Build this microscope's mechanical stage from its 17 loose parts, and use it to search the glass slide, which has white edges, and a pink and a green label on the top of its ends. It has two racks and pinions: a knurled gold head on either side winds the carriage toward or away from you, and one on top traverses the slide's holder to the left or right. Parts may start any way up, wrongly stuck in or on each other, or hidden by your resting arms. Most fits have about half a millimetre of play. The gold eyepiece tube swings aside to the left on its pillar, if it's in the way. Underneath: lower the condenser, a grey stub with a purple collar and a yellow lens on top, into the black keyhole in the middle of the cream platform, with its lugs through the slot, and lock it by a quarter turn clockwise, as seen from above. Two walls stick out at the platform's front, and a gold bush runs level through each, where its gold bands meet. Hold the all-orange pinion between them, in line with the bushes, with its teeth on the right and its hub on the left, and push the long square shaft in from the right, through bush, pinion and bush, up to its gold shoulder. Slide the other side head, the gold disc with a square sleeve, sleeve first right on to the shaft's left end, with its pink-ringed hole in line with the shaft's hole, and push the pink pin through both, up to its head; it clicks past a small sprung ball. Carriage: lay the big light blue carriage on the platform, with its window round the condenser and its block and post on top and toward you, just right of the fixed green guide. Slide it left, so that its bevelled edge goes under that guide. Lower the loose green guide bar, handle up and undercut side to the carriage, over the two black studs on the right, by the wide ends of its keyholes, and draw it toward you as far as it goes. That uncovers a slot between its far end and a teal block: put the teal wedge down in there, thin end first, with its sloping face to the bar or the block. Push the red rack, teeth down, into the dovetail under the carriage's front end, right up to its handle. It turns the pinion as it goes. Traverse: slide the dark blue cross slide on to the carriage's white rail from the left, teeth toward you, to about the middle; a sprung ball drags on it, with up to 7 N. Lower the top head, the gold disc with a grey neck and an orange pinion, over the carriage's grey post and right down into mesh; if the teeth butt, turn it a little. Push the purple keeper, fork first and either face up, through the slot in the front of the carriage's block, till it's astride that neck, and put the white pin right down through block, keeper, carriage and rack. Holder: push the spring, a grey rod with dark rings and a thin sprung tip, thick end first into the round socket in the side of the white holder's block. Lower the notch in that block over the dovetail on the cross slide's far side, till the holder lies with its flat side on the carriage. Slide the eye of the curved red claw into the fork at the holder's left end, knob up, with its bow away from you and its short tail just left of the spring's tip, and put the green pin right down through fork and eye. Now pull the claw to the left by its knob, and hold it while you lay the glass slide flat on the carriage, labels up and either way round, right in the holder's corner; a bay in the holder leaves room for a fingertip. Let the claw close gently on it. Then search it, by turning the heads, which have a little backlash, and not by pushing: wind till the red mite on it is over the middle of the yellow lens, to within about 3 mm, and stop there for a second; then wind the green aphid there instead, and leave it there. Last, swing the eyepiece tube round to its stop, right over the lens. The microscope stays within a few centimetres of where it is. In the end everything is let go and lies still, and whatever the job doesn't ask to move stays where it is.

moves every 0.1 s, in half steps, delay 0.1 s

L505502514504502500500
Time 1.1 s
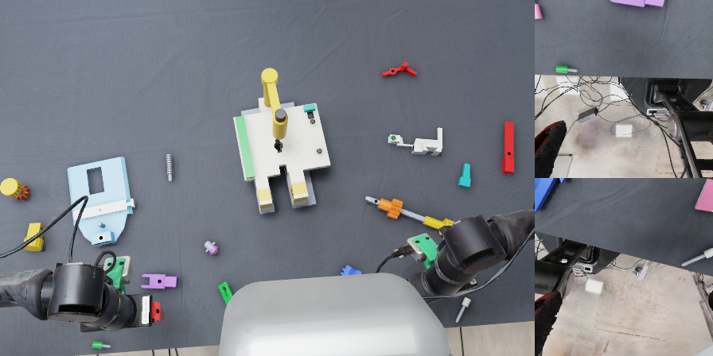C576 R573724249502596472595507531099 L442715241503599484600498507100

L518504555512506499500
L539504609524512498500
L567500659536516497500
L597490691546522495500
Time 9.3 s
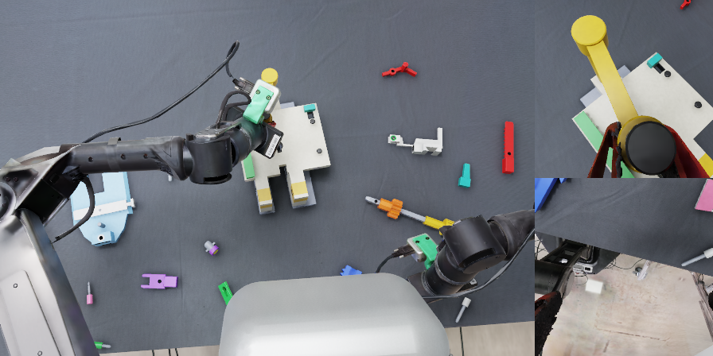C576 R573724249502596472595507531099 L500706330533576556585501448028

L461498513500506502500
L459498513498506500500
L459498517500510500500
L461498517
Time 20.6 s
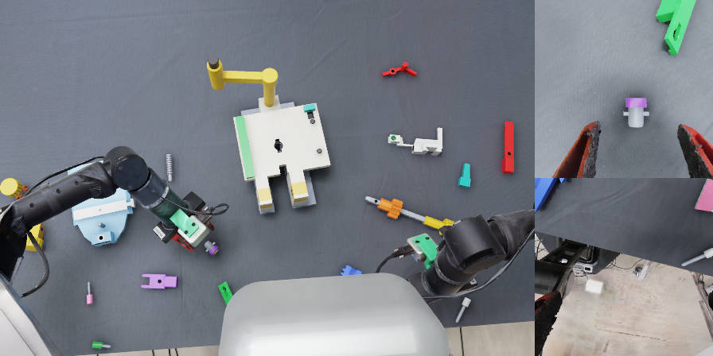C576 R573724249502596472595507531099 L466745279547578459431503427055

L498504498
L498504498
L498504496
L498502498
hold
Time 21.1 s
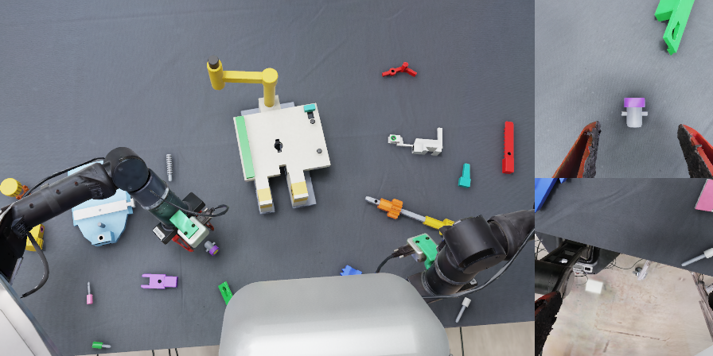C576 R573724249502596472595507531099 L466746278547578459431503427055

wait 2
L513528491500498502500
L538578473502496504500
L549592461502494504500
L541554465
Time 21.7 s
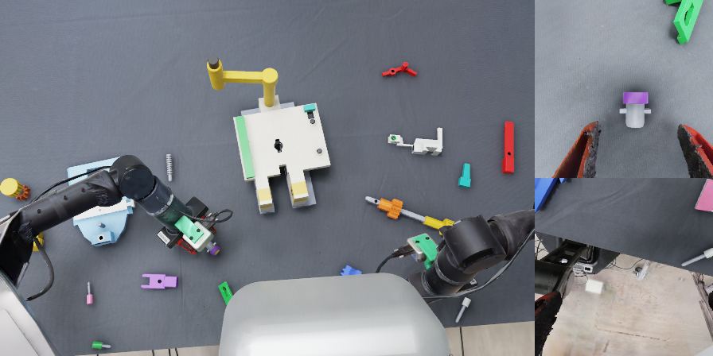C576 R573724249502596472595507531099 L469757275545581462433503425055

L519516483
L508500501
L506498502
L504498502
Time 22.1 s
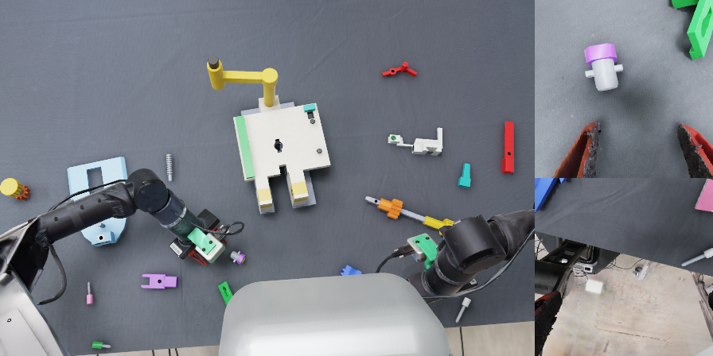C576 R573724249502596472595507531099 L471759273546580461433502426055

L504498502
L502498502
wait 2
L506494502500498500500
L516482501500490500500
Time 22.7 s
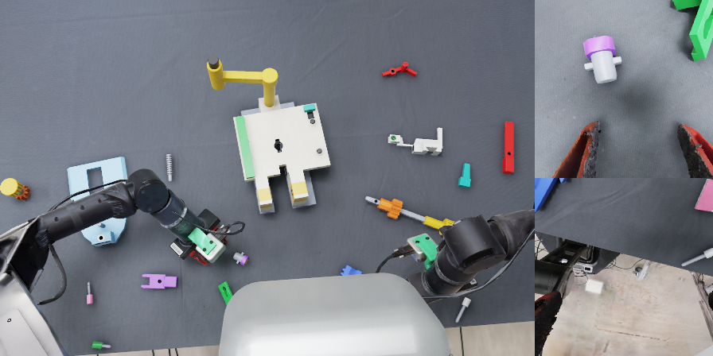C576 R573724249502596472595507531099 L472759273546580461434502425055

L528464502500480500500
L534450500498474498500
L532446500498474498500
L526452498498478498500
